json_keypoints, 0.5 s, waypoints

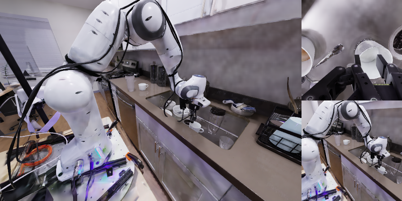R 624 -136 -58, 9 0 -100, 76 64 7, 32. Camera 29 -416 412, 53 72 -45, 80 -60 -1
{"arm": {"points": [613.8, -136.3, 61.9, 604.6, -153.1, -59.3, 644.0, -119.7, -55.9]}}

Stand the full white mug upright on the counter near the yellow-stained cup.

{"arm": {"points": [615.0, -168.8, 50.6, 610.0, -189.0, -70.3, 648.9, -155.3, -66.6]}}
